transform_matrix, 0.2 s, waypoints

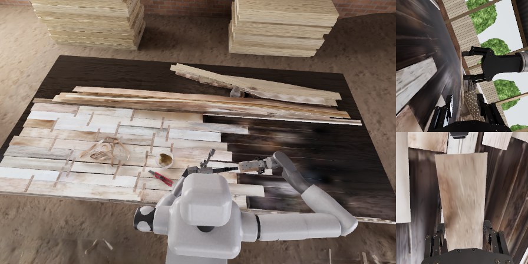R 373 -313 130, 30 7 -95, 93 19 31, 62. L 348 -181 119, 21 -98 0, -30 -6 95, 41. Camera -95 41 1256, 51 1 -86, 7 -100 2
right matrix: -0.207 0.930 0.304 0.373 0.978 0.194 0.072 -0.313 0.007 0.313 -0.950 0.130; gripper: 0.062
left matrix: 0.931 -0.303 0.206 0.348 0.196 -0.062 -0.979 -0.181 0.309 0.951 0.001 0.119; gripper: 0.041

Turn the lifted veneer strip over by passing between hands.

right matrix: -0.206 0.934 0.291 0.372 0.979 0.194 0.070 -0.313 0.009 0.299 -0.954 0.130; gripper: 0.051
left matrix: 0.932 -0.301 0.204 0.352 0.196 -0.056 -0.979 -0.206 0.306 0.952 0.006 0.120; gripper: 0.040
